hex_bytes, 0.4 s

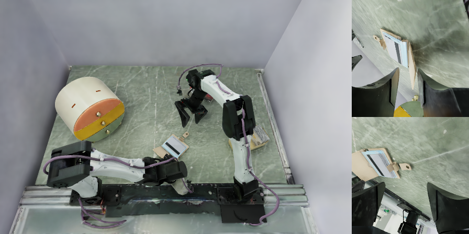R 101 877 507, -33 92 -23, 78 40 48, 79. L 5 892 317, 37 79 48, -52 61 -60, 34. Camera 948, 3 85 52, 100 -4 0

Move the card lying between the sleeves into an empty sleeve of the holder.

80080080080080080017A7F37F58048008008009EC
